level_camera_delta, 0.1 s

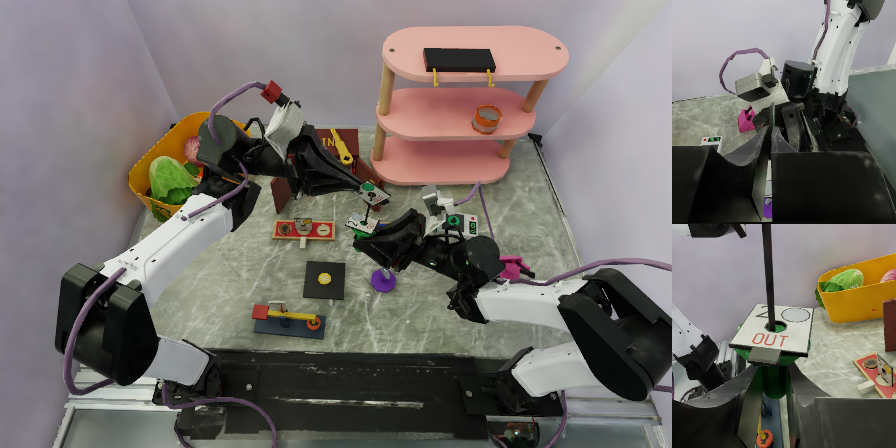R 52 600 364, -91 -28 29, 20 31 93, 18. L 29 462 385, 97 -11 -22, -22 4 -97, 2. Camera 846, 1 83 55, 100 -1 0

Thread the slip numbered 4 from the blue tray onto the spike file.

R500500500500500500482 L500500500500500500498
